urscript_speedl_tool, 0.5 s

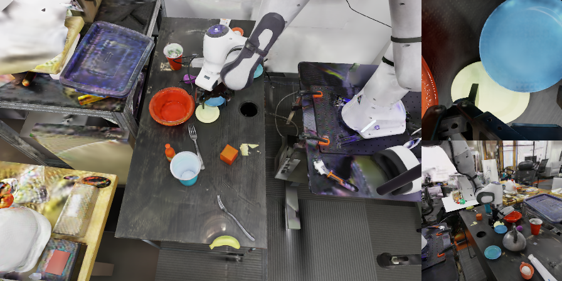R 5 925 615, -3 99 -12, 98 5 19, 88. Camera 943, -1 90 45, 100 1 0

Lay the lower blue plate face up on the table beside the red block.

speedl(in_tool([0.003, 0.018, 0.001, 0.00, 0.00, 0.00]), a=5)
rq_move(0)
